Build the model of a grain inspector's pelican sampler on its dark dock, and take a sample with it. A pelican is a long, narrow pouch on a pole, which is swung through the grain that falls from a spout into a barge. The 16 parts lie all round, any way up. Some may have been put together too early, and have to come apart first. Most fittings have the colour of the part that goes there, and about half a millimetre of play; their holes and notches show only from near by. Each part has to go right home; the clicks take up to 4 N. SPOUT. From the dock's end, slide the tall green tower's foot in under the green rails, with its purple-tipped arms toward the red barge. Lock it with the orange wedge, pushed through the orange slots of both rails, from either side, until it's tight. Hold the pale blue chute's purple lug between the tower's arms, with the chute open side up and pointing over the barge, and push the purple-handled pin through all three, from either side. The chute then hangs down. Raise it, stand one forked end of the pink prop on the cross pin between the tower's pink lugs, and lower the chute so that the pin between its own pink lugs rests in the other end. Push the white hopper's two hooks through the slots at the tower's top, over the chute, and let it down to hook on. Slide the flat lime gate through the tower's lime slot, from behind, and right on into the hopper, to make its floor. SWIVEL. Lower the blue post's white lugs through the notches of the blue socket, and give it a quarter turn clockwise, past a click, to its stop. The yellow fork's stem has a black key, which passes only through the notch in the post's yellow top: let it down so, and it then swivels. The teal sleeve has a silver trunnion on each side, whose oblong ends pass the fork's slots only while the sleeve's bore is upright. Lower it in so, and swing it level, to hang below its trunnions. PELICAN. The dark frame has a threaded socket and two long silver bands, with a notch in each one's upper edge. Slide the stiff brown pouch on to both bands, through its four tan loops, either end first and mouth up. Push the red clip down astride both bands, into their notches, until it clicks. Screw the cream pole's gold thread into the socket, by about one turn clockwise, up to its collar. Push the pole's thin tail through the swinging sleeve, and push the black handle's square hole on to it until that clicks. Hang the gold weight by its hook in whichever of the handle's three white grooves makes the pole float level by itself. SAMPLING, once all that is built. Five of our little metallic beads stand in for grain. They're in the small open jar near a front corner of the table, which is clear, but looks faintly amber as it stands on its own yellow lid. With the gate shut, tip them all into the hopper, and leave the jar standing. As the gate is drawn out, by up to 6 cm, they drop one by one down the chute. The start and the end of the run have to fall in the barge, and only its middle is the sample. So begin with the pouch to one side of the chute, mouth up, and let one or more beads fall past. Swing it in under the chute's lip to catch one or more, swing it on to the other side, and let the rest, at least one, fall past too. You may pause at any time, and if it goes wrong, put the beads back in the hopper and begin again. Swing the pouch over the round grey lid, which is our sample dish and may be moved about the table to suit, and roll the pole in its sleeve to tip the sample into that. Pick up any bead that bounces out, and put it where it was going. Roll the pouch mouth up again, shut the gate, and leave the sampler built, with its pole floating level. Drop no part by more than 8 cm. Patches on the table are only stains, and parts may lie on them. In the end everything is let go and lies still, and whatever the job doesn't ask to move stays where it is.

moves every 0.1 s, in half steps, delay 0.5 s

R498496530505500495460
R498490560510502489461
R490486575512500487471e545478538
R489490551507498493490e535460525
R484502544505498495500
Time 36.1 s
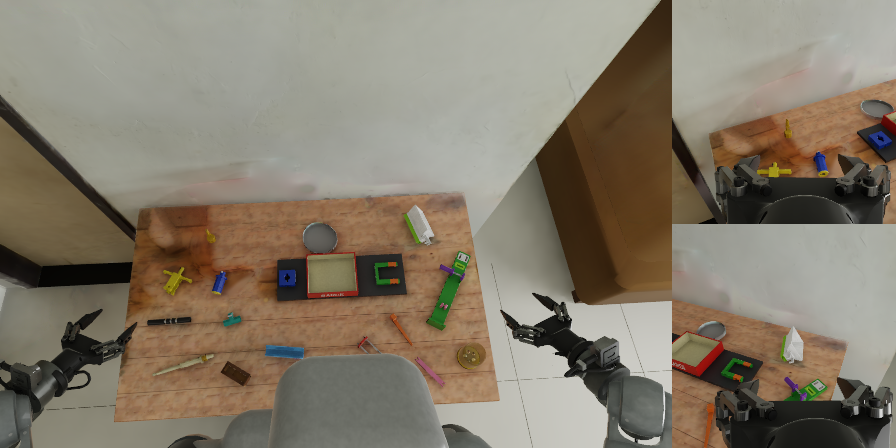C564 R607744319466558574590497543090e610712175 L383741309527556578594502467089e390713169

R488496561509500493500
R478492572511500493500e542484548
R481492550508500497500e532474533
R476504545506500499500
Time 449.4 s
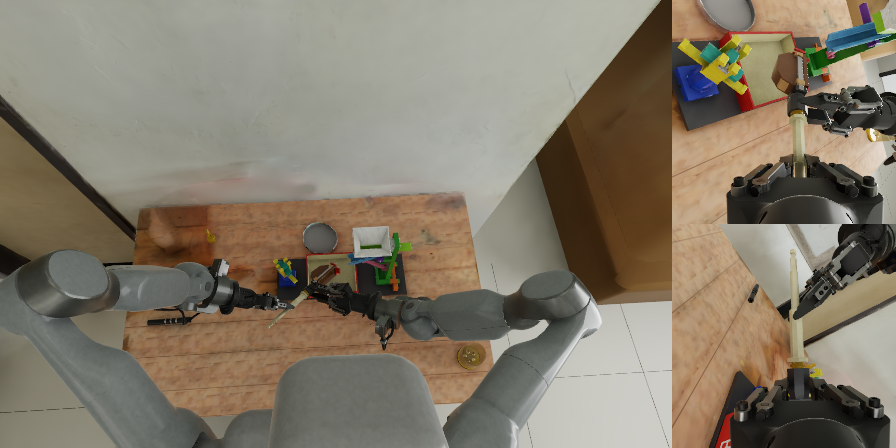C564 R484786339408525531494413550025e612698302 L476780324570571505569433474013e400648292

L498498502523514527490
L498498502523512527490
L498500502525512528490
L498500502525514528490e519488496
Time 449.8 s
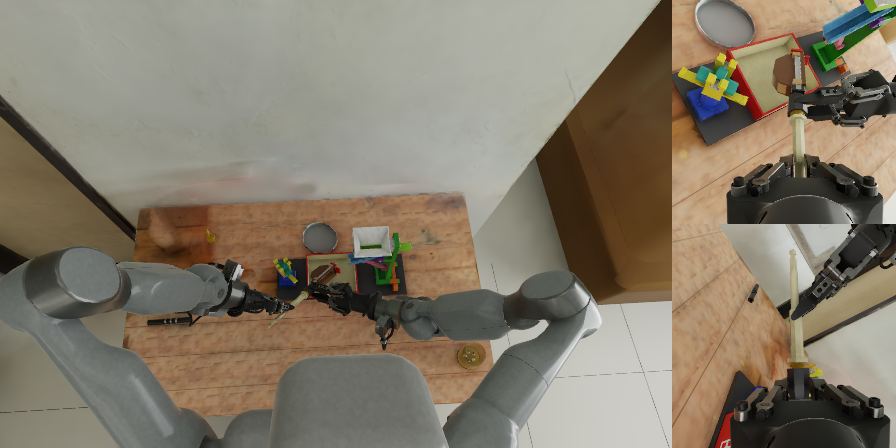C564 R484786339408525531494413550025e612698302 L475781325556582512577454457013e409639291

L498498502525514528490e506498499
L500498500514506514490
hold
hold
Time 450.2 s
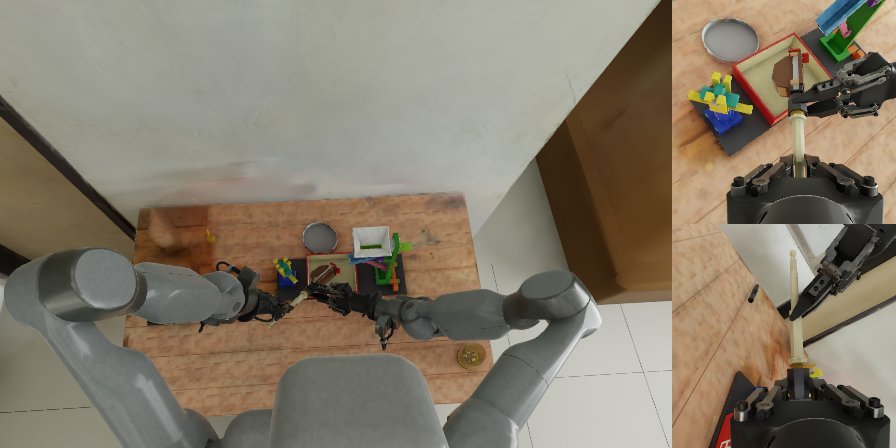C564 R484786339408525531494413550025e612698302 L475781325541589522579478443013e417633290

hold
hold
L500498502500500500518
L498496500500500500518
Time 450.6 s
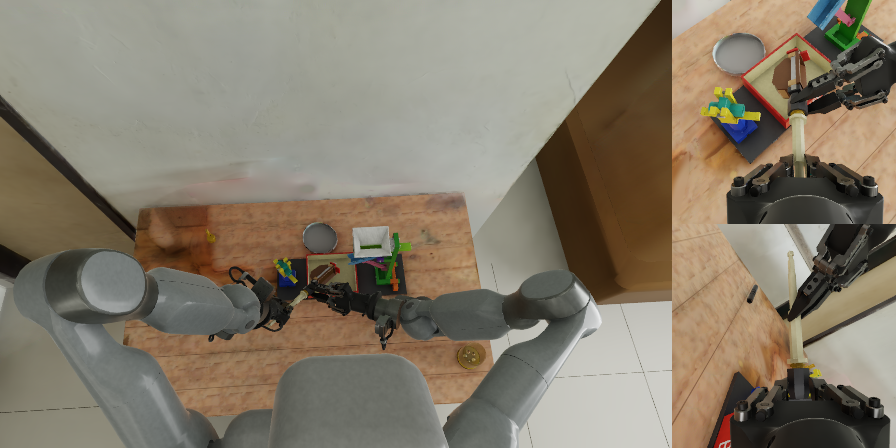C564 R483786339408524531494413549025e612698302 L475781325529591531577497436013e420631290

L500496500500500500515e475506495
R509506511 L498498500500500500505e476508497
R509506509 L502498498
R507506507
R505504505
R504504503
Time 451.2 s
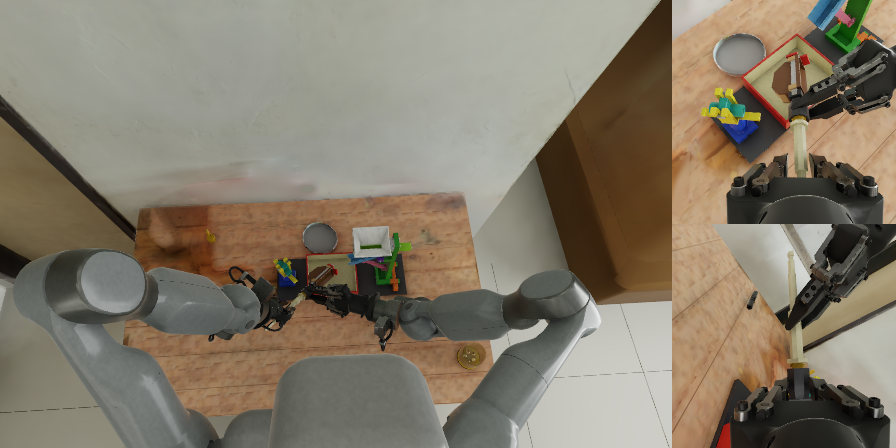C564 R482785337407523530494413550025e611698302 L474781326529591531577497436027e420631290

hold
hold
hold
hold
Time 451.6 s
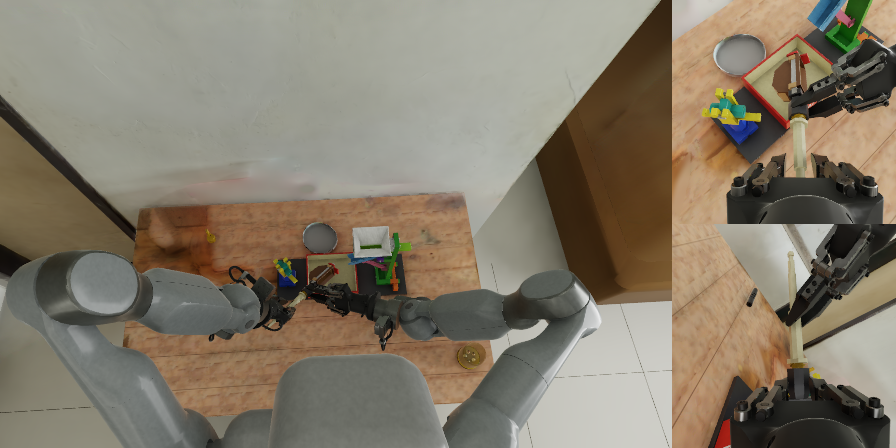C564 R483785338408523531494413549025e611698302 L474781326529590531577497436030e417632289

L493482493
L486462486
L482438483e456464425
L482424483e452462409
L490436486500492488500
L491458489495482475500
L488482486492474471500
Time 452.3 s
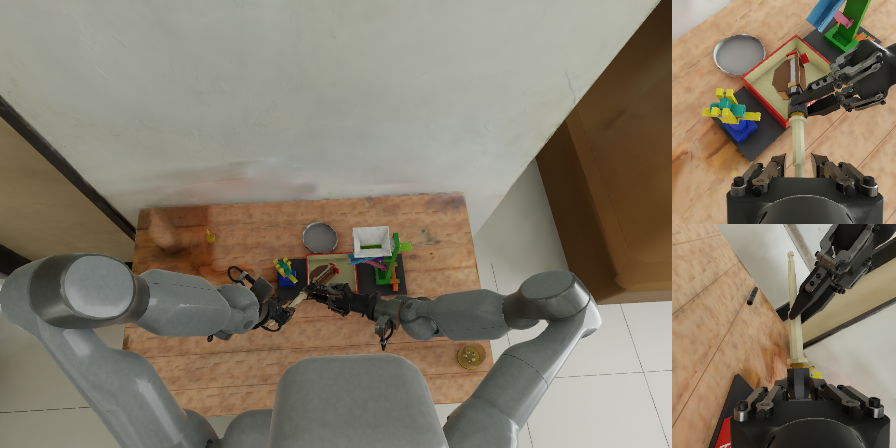C564 R483785338408524531494413549025e612698302 L474778324529590531577497436030e415630286

L487490490494472471500
L490496486492474471500
L490498486492474471500
L487498488492474471500
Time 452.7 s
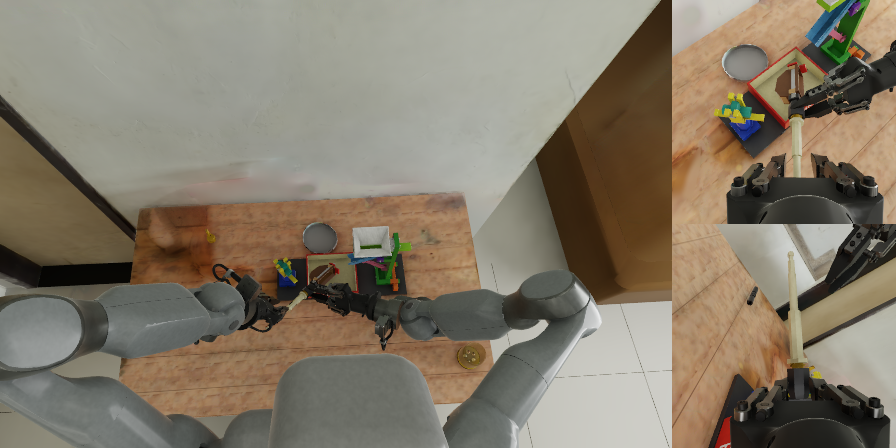C564 R483785338408524531494413549025e612698302 L471766321533589531579492439030e406625271

L488498486492474471500e435546455
L487500488492474471500e438550453
L490500486492474471500
L488502486492474471500
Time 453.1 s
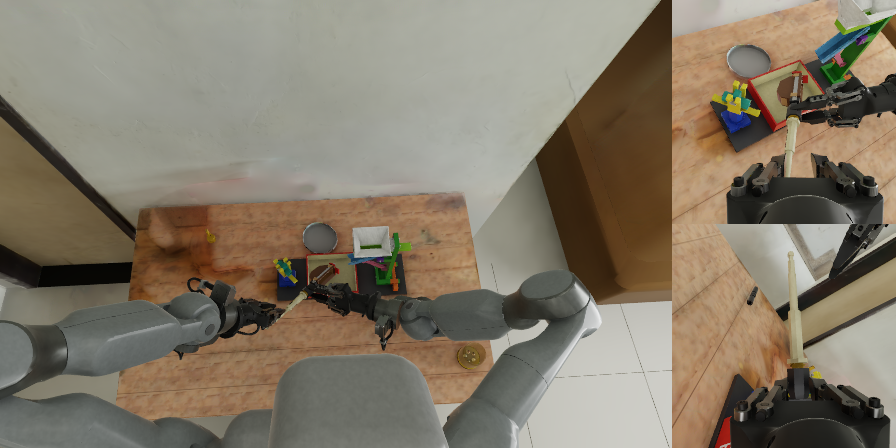C564 R483785338408524531494413549025e612698302 L469763319546582534585471455030e392631262

L488502486492474471500
L488502486492472473500
L487502488492474473500
L488502486492474471500
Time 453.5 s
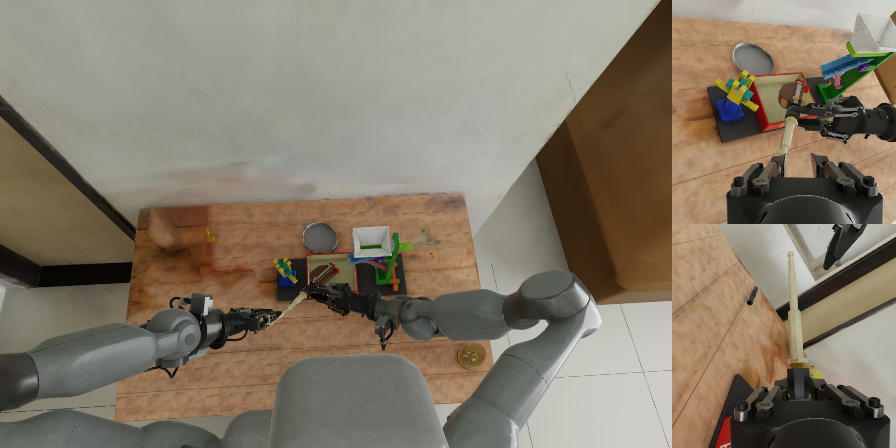C564 R483785338408524531494413549025e612698302 L467763317556573539583451473030e380640254

L485504488492474471500
L486506486492474471500
L486506486492474471500
L486508486490474470500
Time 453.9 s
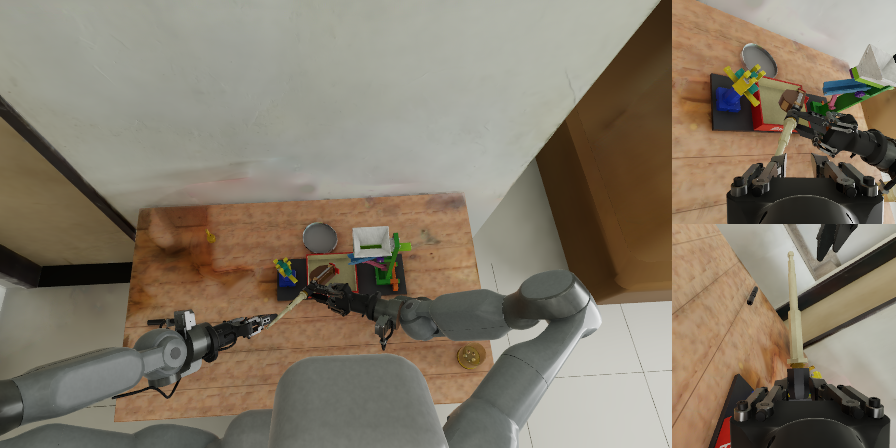C564 R483785338408524531494413549025e612698302 L465762314562563546574434491030e372647246

L485508488490474472500
L484510488492474473500
L485510488492474473500
L486522486490474472500
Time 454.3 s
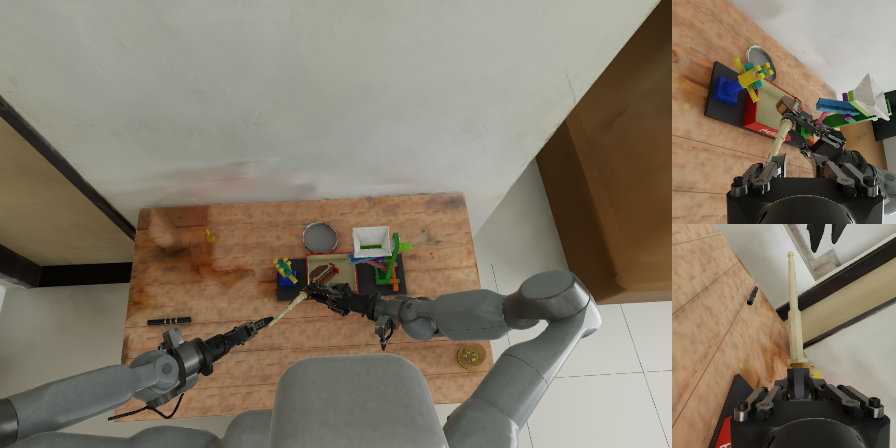C564 R483785338408524531494413549025e612698302 L463762312566552555558419506030e368653242

L487528488491476475500
L489526490494484485500
L496520499497494495500
L503518506
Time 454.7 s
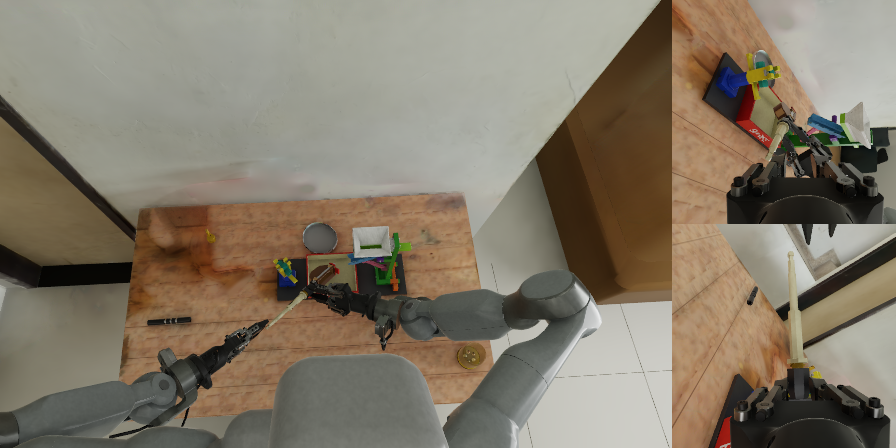C564 R483785338408524531494413549025e612698302 L461762310565541564537409520030e365660239

L507518509
L507516509
L505514509
L503512508
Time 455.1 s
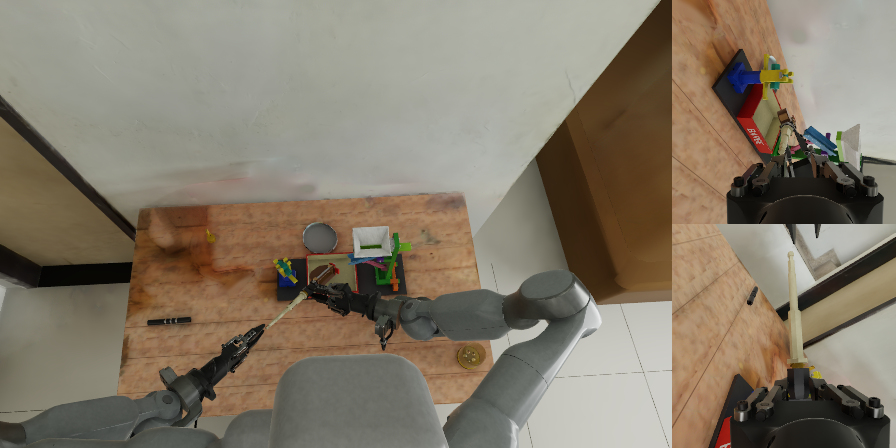C564 R483785338408524531494413549025e612698302 L460766308561535571521406528030e362670238

R496498497 L503512506
L503512505
L502508502
L501506504
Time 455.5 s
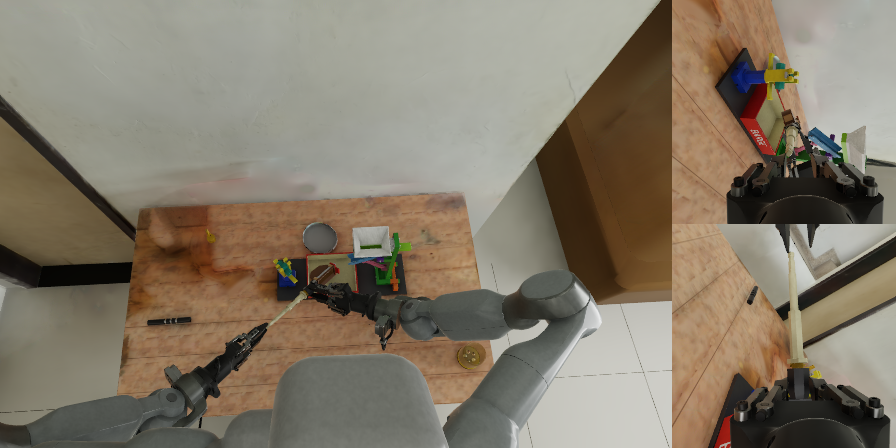C564 R483786339408524531494413549025e612698302 L461769310561535571520406528030e360676236

L503506505
L505506507
L505504507
L505504507
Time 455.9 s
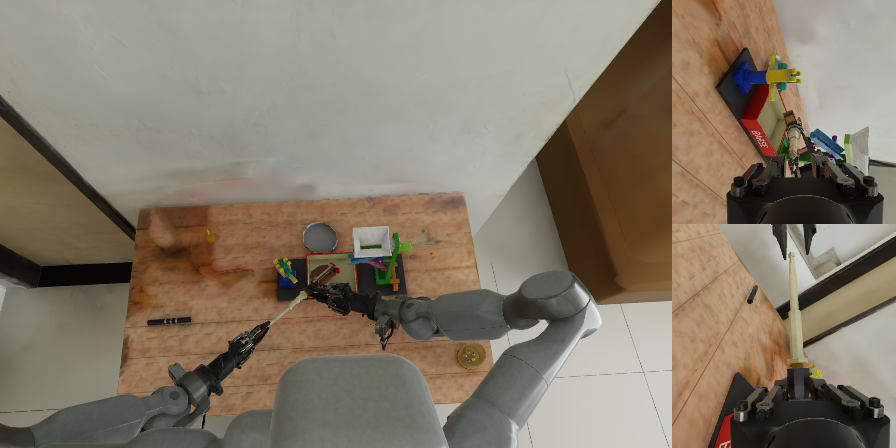C564 R483786339408524531494413549025e612698302 L462771311561535571520406528030e359680235

L505504507
L505504509
L505504509
L505504509
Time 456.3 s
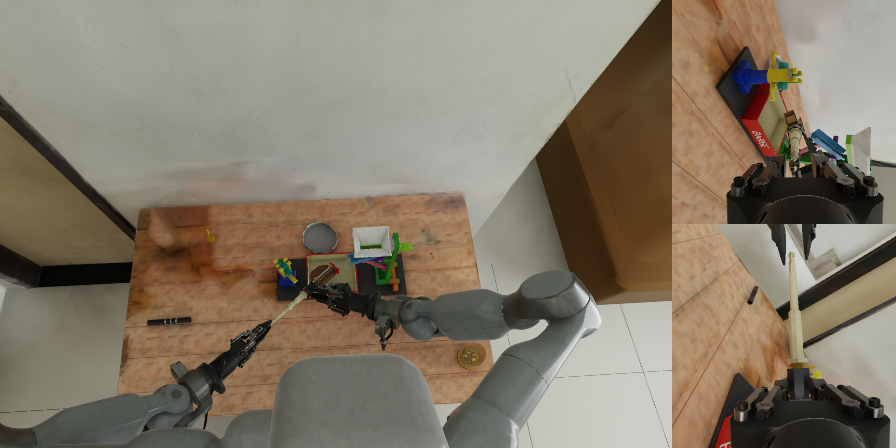C564 R483786338408524531494413549025e611698302 L463772312561535571520406529030e359683234

L503504508
L501502504
hold
hold
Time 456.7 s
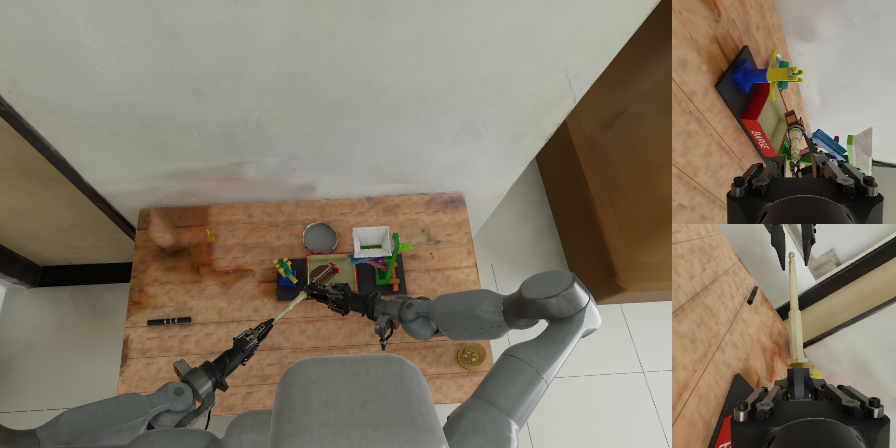C564 R483786338408524531494413549025e611698302 L464772313561535571520406529030e359686233

hold
L496504499502502498500
L492504499
L488508498
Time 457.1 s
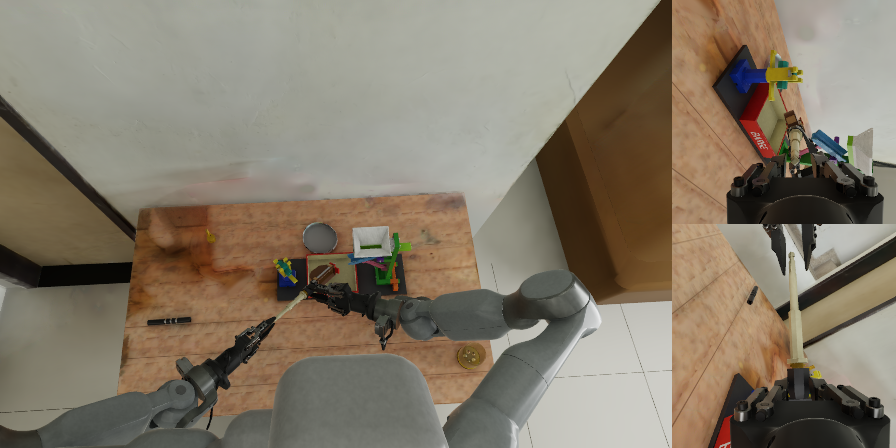C564 R483786338408524531494413549025e611698302 L465773314561535571520406529030e358688232

L494506497
L496506497
L498504498
L498504498
L498504498
hold
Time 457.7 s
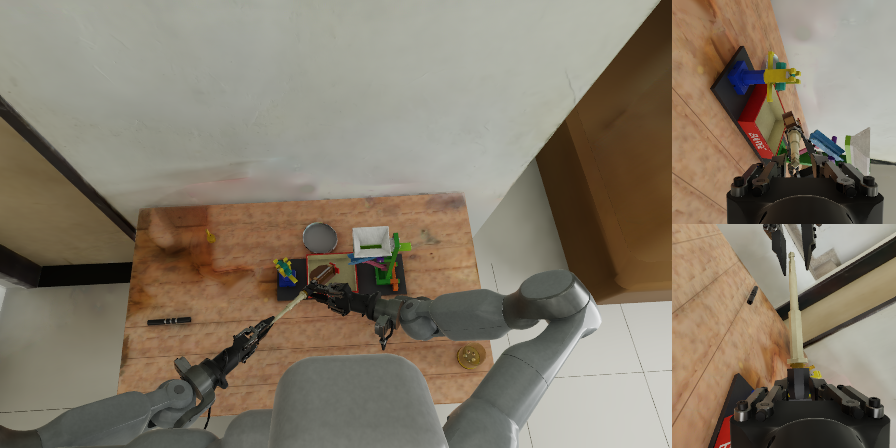C564 R483786338408524531494413549025e611698302 L464773315562533571520406527030e358688232

hold
L502502500500502498470
L502502500500502498470
L502500502500500500480
L502498502500500500493
L502498502500502500493
L502500502500502500493
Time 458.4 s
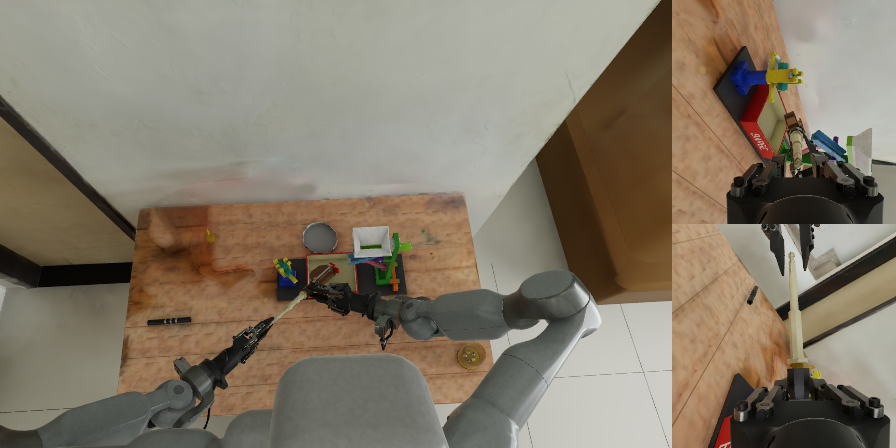C564 R483786338408524531494413549025e611698302 L464774314562533571520406527025e358688232

L502500500
hold
hold
L500498500528514530493
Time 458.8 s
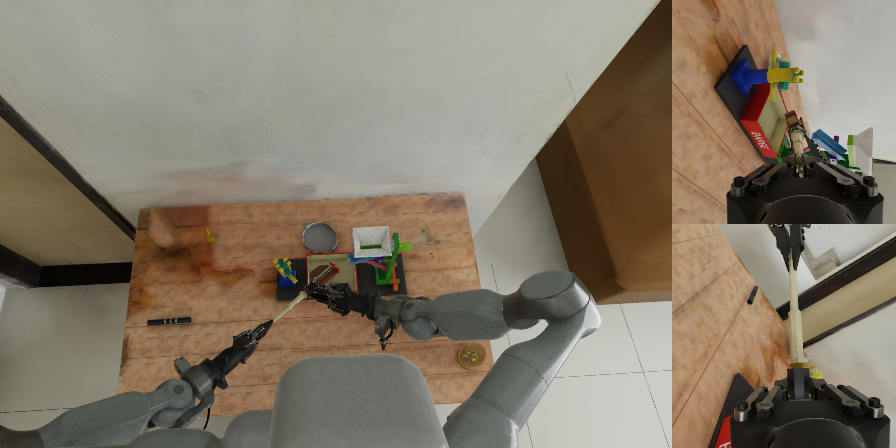C564 R483786339408524531494413550025e611698302 L464774314563534570520406528008e358689232

L500498500556530562493
L502498500563534571493
L502498500563534571493
L502500500563534571493
L502500500563534571493
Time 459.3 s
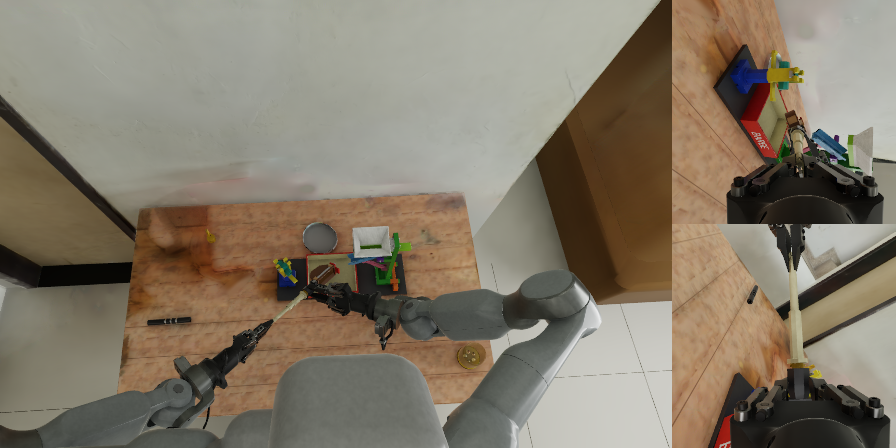C564 R483786339408524531494413549025e611698302 L464774314563534570525406523008e358688232

L502500498563534571493
L502500498563534571493
L502500498563534571493
L500502498563534571493
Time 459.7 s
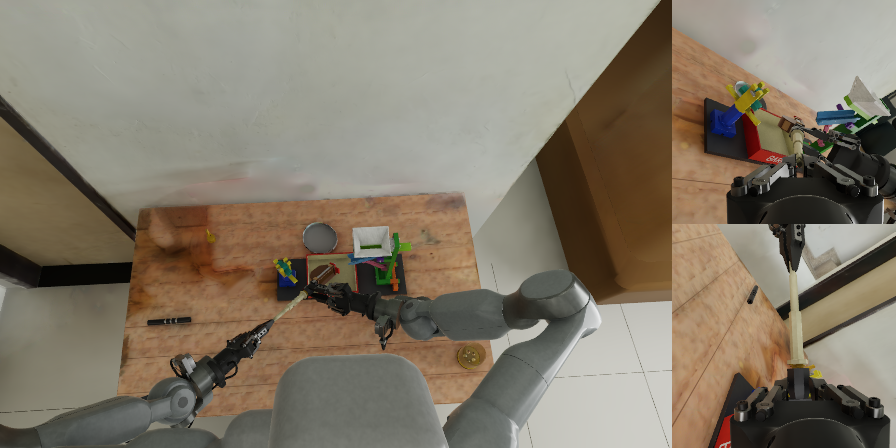C564 R483786339408524531494413550025e611698302 L464774315563534570568433471008e359687233

L500502500563534571493
L502502500563532571493
L502502500563532571493
L500502500563532571493e499508504
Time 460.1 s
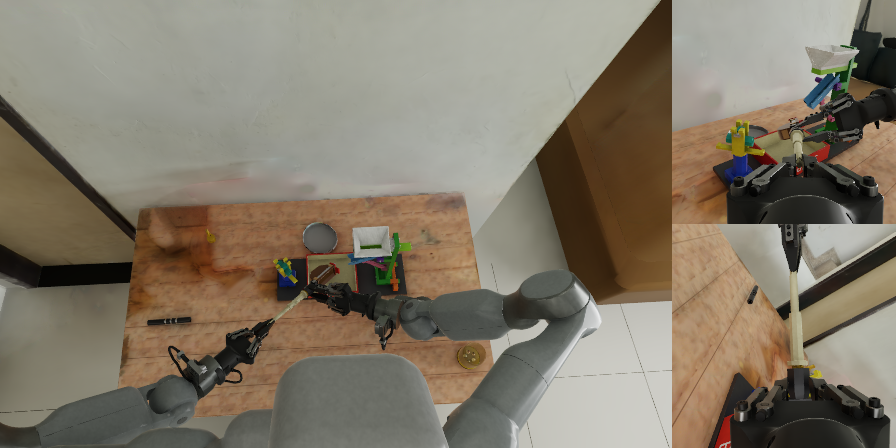C564 R483786339408524531494413550025e611698302 L465774315563534570575497434008e359687234

L500502500563534571493
L500502500563534571493
L500504500563534571493
L500502500563532571493
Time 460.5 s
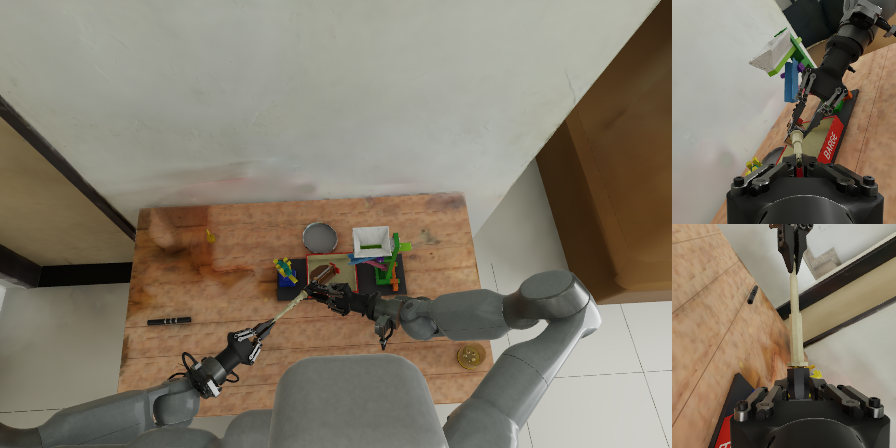C564 R483786339408524531494413550025e611698302 L465774315563534570540564434008e358688233

L500502502551526557493
L500502502536520543493
L498502502530516534493
L498502500526514530493
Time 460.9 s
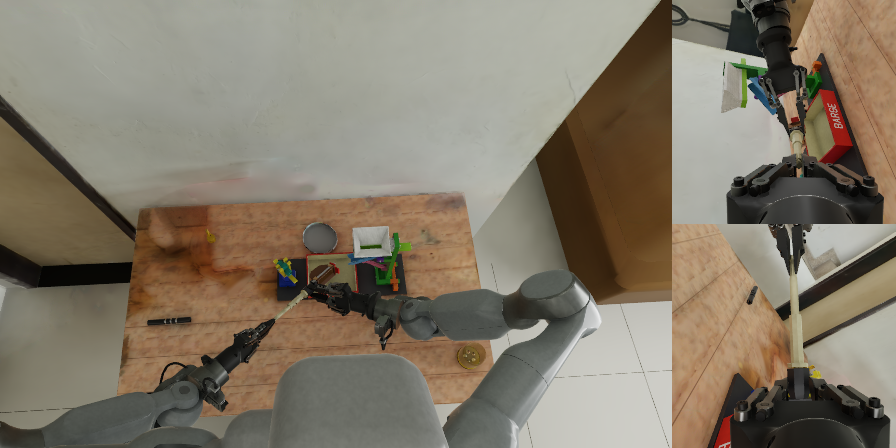C564 R483785339408524531494413549025e611698302 L465774315563533570482594471008e358690233

L500502500525514528493
L500502502525514528493
L500500500500500500493
L500500500500500500493
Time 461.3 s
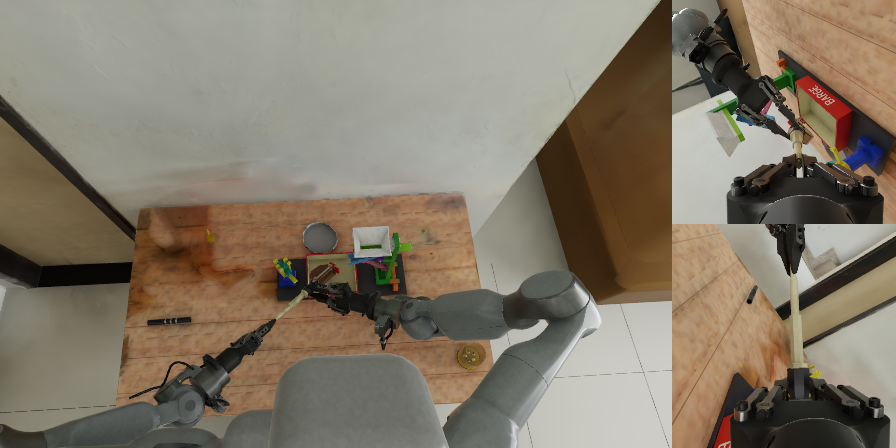C564 R483786339408524531494413549025e611698302 L465774315562534571444582510008e358692232

L500500500505504507493
hold
hold
L500500500509504509493
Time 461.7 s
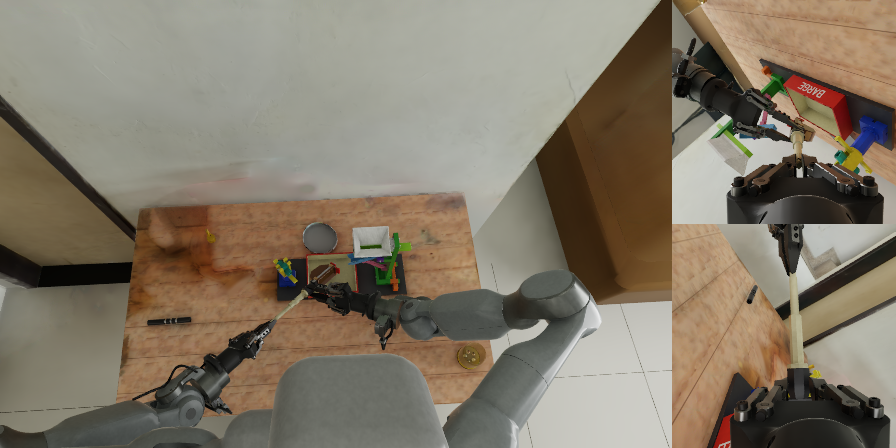C564 R483786339408524531494413549025e611698302 L465775315563533570433569527008e358693232

L500500500516508518493
L500500500500500500493
L500500500500500500493
L500500500505502505493
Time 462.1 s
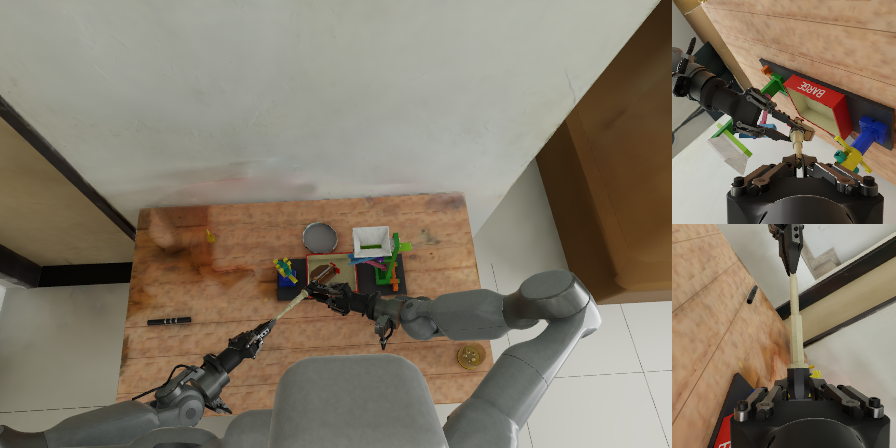C564 R483786339408524531494413549025e611698302 L465775315563533570432568528008e358693232

hold
hold
hold
hold
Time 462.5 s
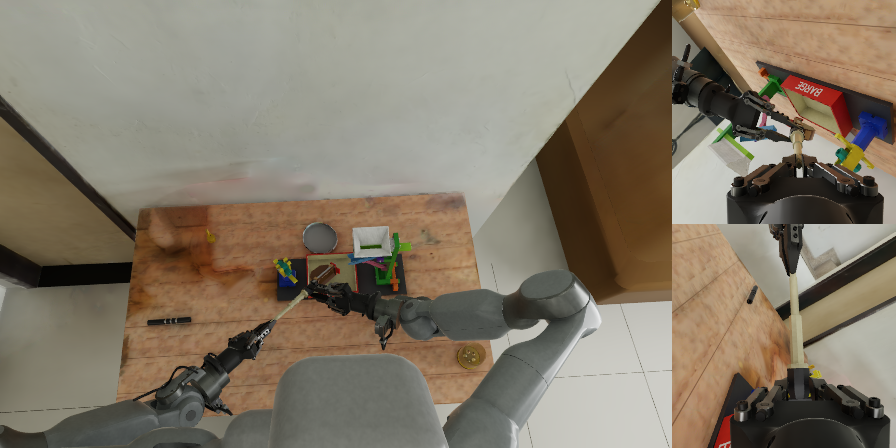C564 R483786339408524531494413549025e611698302 L465775315563534570430563533008e358693232

L498500500500500500514
L498498498500500500508
L498500498498500500506
R503502505
R503502505 L501502496
R501502504
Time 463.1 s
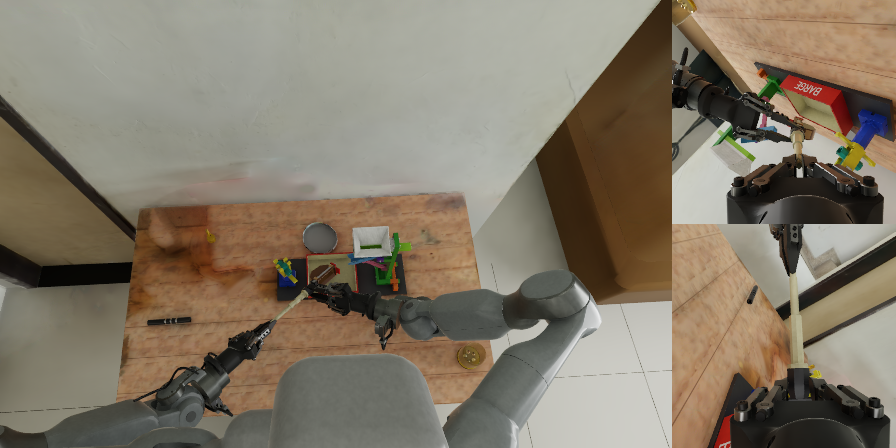C564 R483786339408524531494413549025e611698302 L465774315563533570429562534008e358693232

R502500502
R502500502
hold
hold
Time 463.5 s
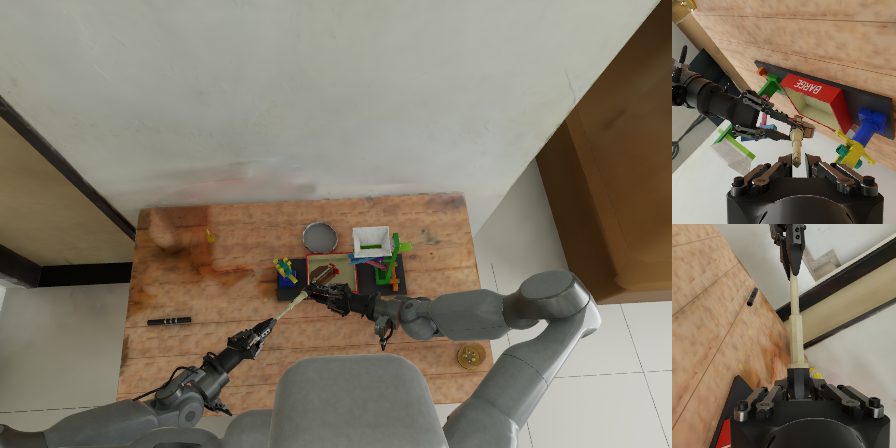C564 R483785338408524531494413550025e611698302 L465774315563533571429562534016e358692232

L495498493500502502500
L489496488498502502500
L488494486498502502500
L490494486498504502500
L492496487
L495496495e503484496
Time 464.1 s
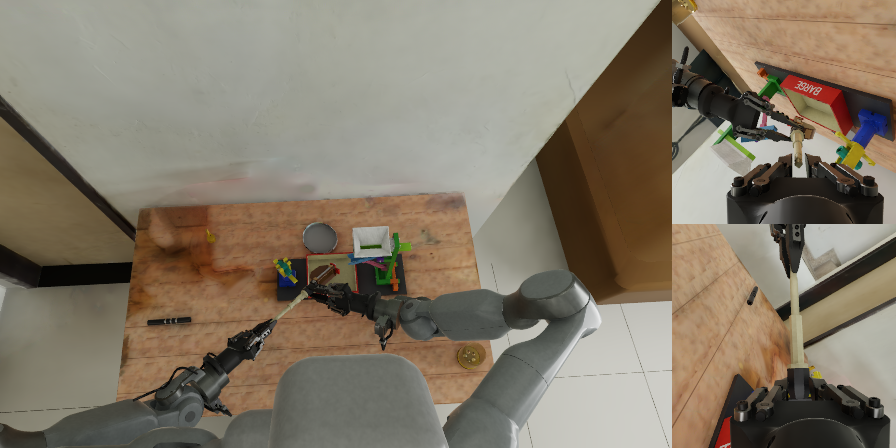C564 R483785338408524531494413550025e611698302 L465774315563534570429562534016e358691233

L495496495498500500500e501488490
L495492495
L493494493
L495494495500502502500
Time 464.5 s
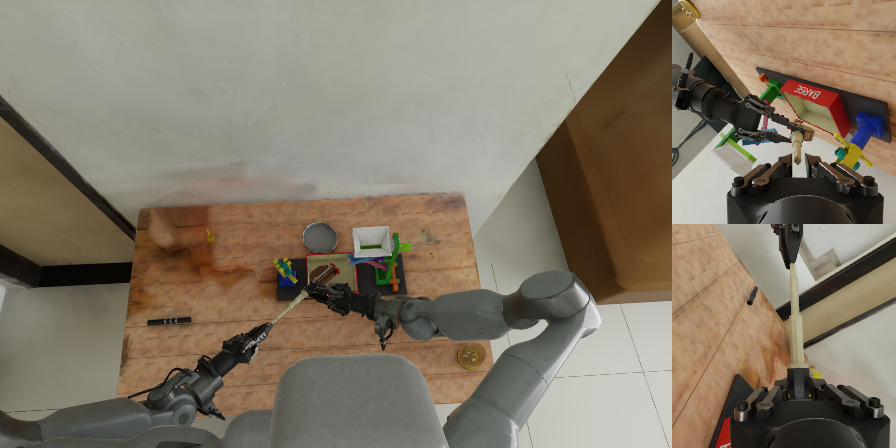C564 R483785338408524531494413550025e611698302 L462773312564536568429561534016e359683238

L495496495
L495494495e502490484
L493496493e501492480
L495494495500500500500
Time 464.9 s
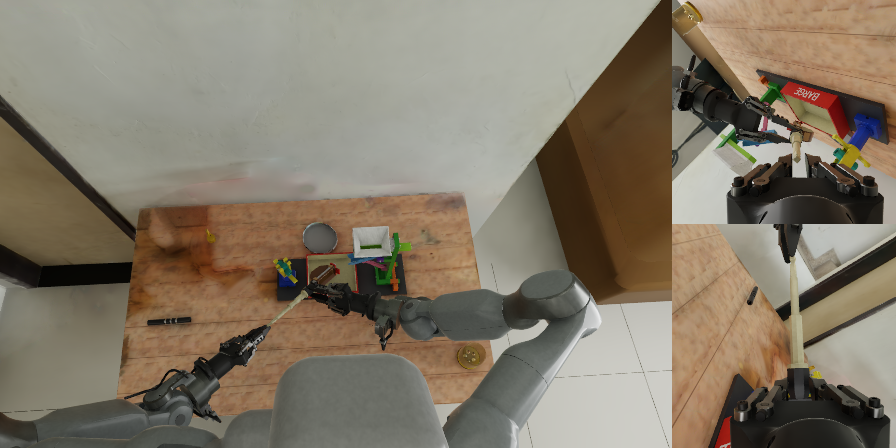C564 R483785338408524531494413550025e611698302 L461773310564536568429562534016e360679239

L495494495
L495492495
L495494495500502500500e502488484
L495494495e501490480
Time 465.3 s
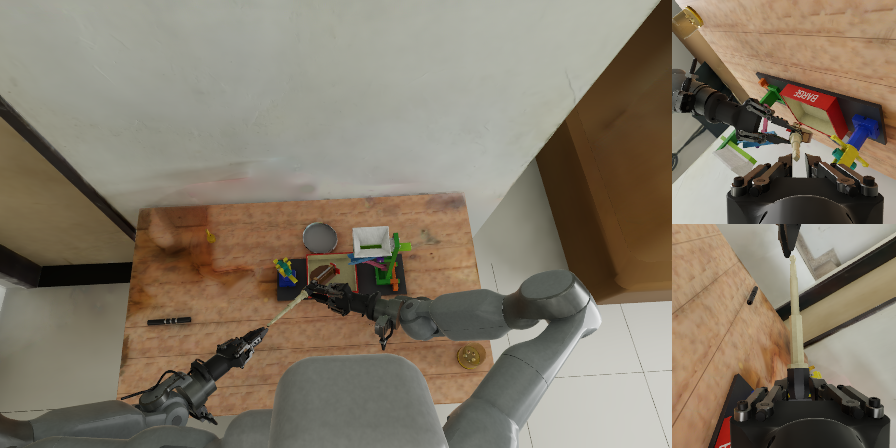C564 R483785338408524531494413550025e611698302 L460772309564538567429561534016e360676239

L492494497
L496498497
hold
hold
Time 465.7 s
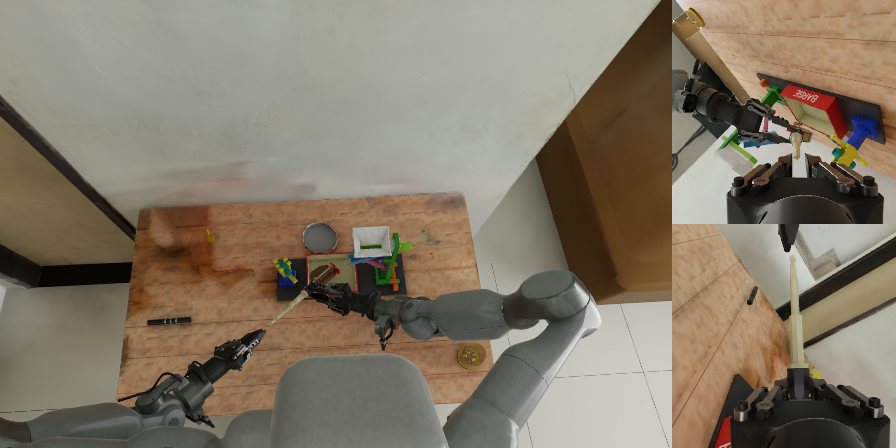C564 R483785338408524531494413550025e611698302 L459771308564538566429561534016e361673238

hold
hold
hold
hold
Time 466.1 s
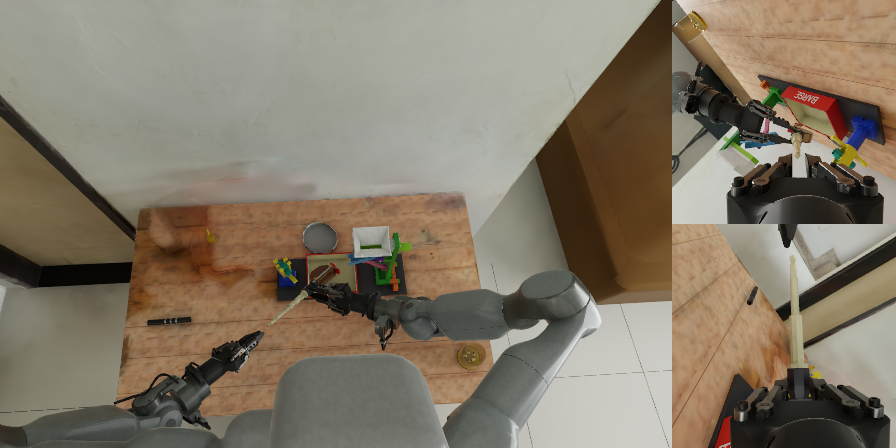C564 R483785338408524531494413550025e612698302 L458771307565538566429561534016e361672237

hold
R507502495488510496490
R512506489477522493490
R513502480473526492490
R511500477473524494490
R511498479473524494490
R511498481473526494490
R509496479473526494490
R509498479473526494490
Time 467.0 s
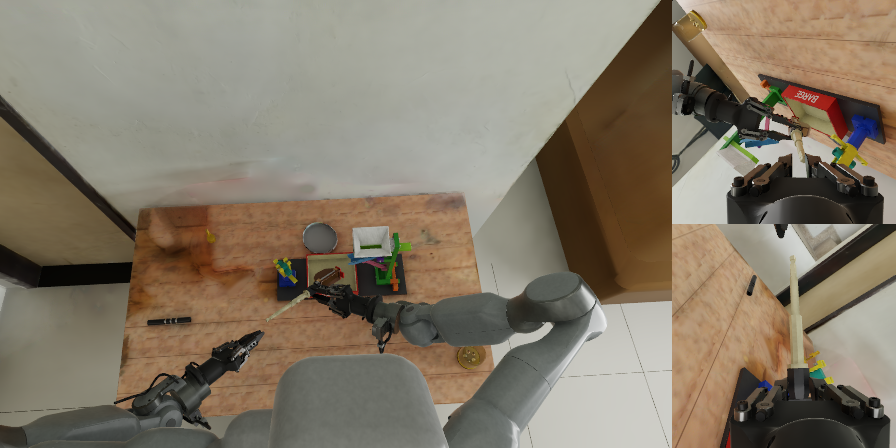C564 R485787338413531538496419559025e614697300 L458771307565538566429561534016e361672236

R507496479473524494490
R507496481475524495490
R506496483475524495490e503512496
R507498481475524495490e500514500
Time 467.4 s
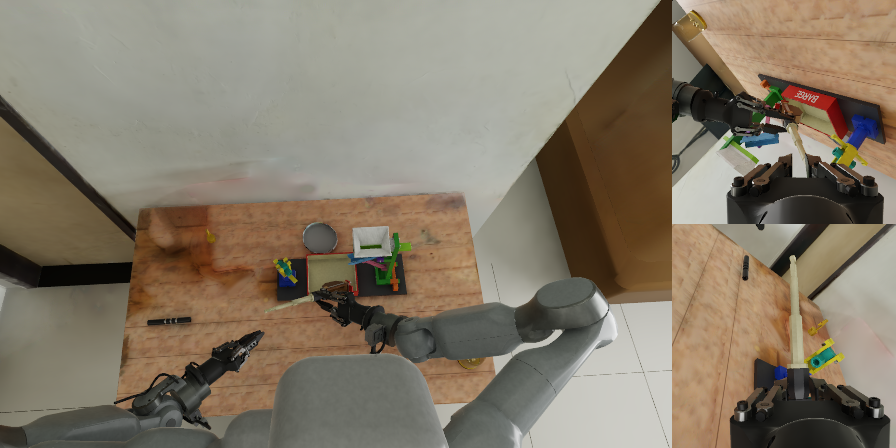C564 R489789335423545546505433574025e617695297 L458771307565538566429561534016e361672236

R507498479473526494490
R507500479473526494490
R501498480475524495490
R503500480475524495490e472490530
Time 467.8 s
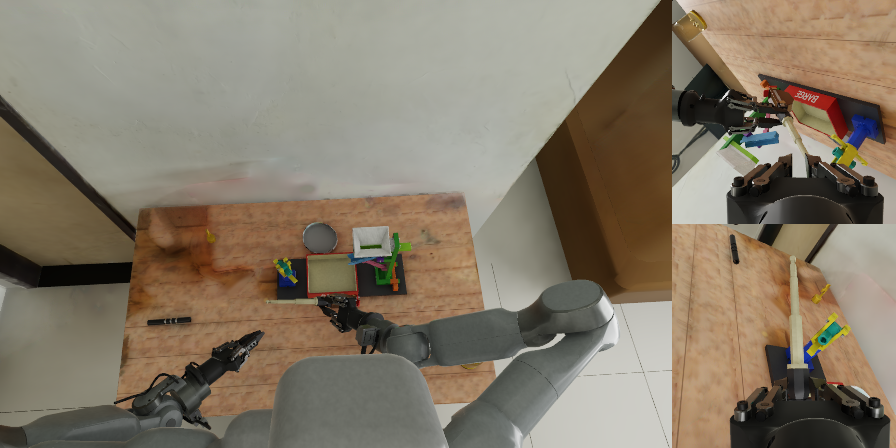C564 R492790332436558549516448584025e617695296 L458771307565538566429561534016e361672236

R503500480475524495490e465478536
R504498484477522493490
R504496486477522493490
R506498487475524493490e463468531
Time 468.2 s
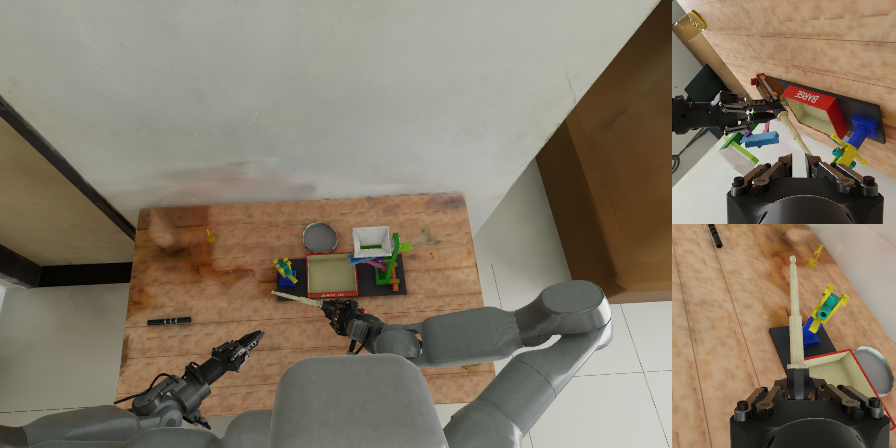C564 R496791329449572548532464588025e616697298 L458771307565538566429561534016e361672236

R506498489475524493490e459458533
R507498493477524493490
R507500495477524493490
R505500495477524493490e465464523
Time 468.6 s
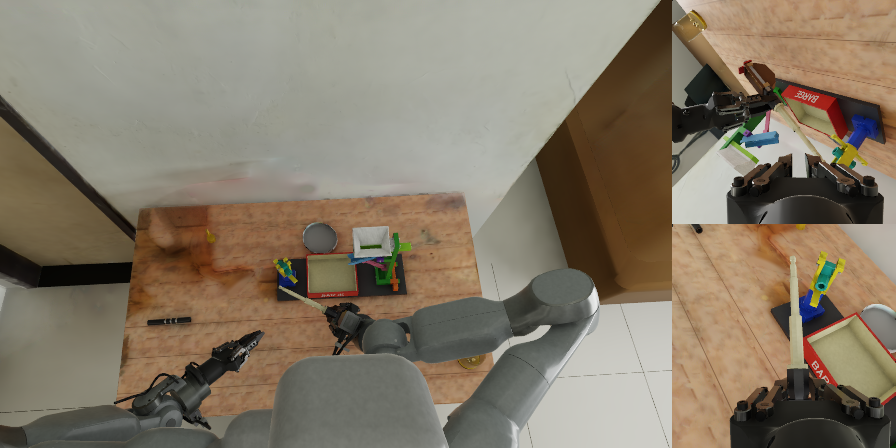C564 R499793324462583541547479586025e611695303 L458771307565538566429561534016e361672236

R500498500489514494490e469462518
R496496512497504495490
R495502505494504497490
R491502509494504499490
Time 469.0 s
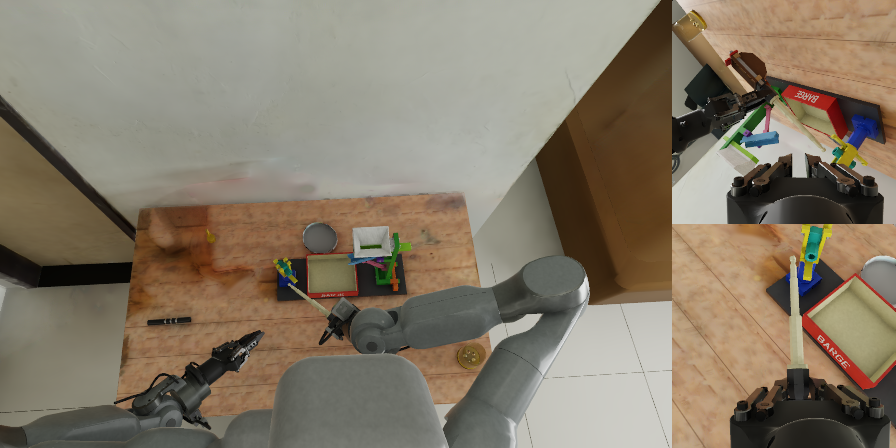C564 R502794321473592529562493578025e605689308 L458771307565538566429561534016e361672236

R489500509496504499490e474472513
R489500507496504499490e470468512
R495500507496502497490
R497500504
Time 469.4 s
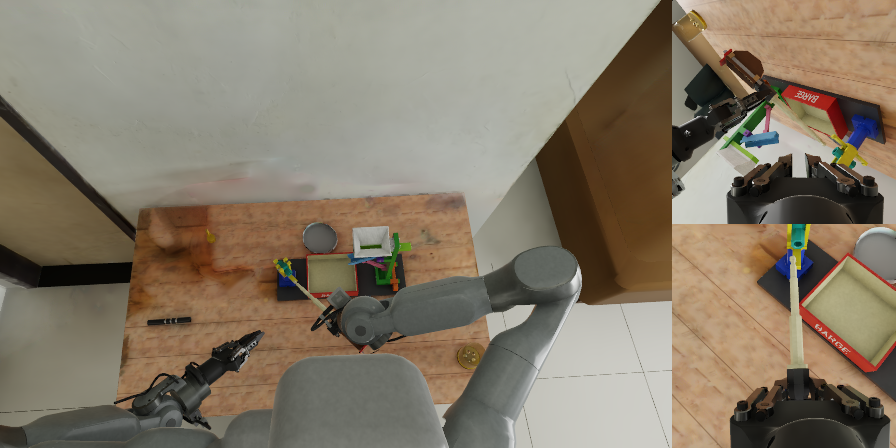C564 R502794321479595523569498572025e600684311 L458771307565538566429561534016e361672236

hold
hold
hold
hold
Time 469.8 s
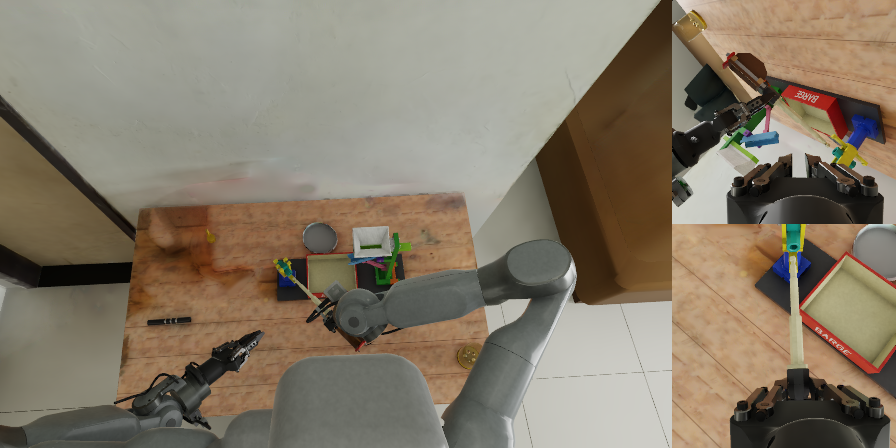C564 R500794322480596520571500570025e596681313 L458771307565538566429561534016e361672236

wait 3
R496500501
R493500505
R493500505
R493502505e481484507
R491502505e479480507
R497502508502502498490
R499502504
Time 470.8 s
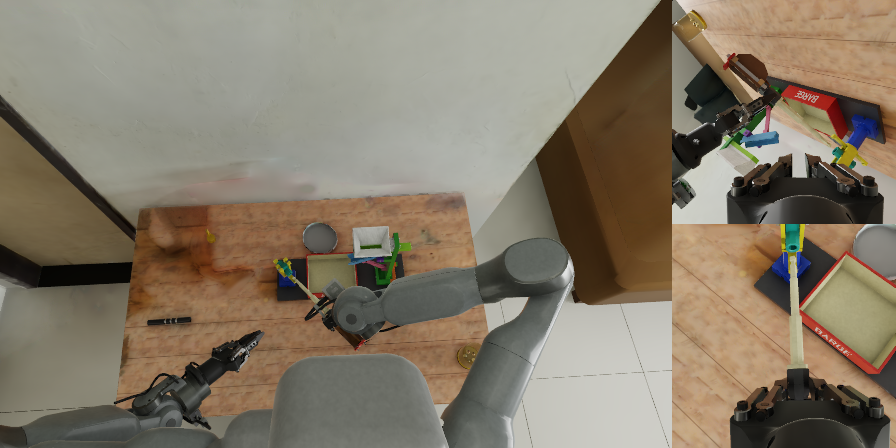C564 R500794322481596519571500570025e595680313 L458771307565538566429561534016e361672236

hold
hold
hold
hold
